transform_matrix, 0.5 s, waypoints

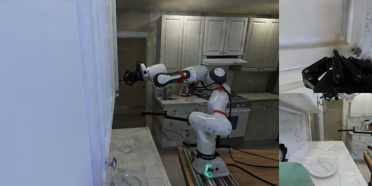R 588 -185 583, 96 14 -26, -26 -3 -97, 0. Camera 411 880 770, 3 -97 -25, -100 -3 0
matrix: 0.143 -0.256 0.956 0.588 -0.990 -0.032 0.140 -0.185 -0.005 -0.966 -0.258 0.583; gripper: 0.000

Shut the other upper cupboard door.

matrix: 0.130 -0.255 0.958 0.612 -0.992 -0.030 0.127 -0.183 -0.003 -0.966 -0.257 0.591
